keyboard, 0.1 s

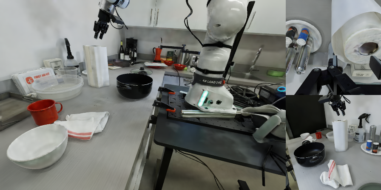R -304 23 877, -40 91 8, -22 -1 -98, 60. Camera 355, 3 45 89, 100 -7 0

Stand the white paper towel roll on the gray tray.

> a2 s2
